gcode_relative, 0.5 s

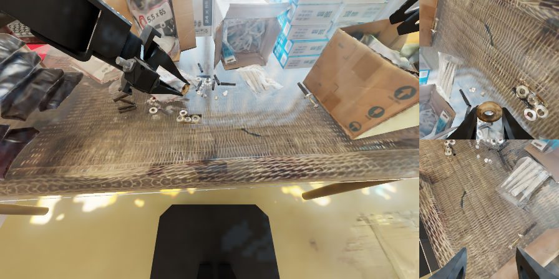R 491 -280 238, 21 57 -79, 91 -41 -5, 46. L 454 84 141, 13 -68 -73, -49 59 -64, 23. Base. Camera 219 26 332, 50 0 -86, 0 -100 0

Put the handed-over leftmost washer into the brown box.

T1 G91 G1 X-11.8 Y44.8 Z2.7 A6.7 B-3.1 C2.5 S45.7
T2 G91 G1 X0.6 Y-30.2 Z17.9 A-8.5 B-5.4 C-7.0 S0.0
